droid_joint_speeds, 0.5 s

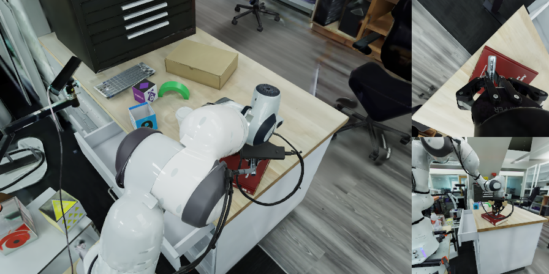R joints -18 17 21 -113 -7 130 -29, 604 25 102, 0 0 -100, -58 81 0, 21. Camera -40 -262 1017, 52 41 -75, 62 -78 0

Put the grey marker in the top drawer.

[0.08, -0.28, 0.04, -0.38, -0.14, 0.05, 0.28, 1.00]
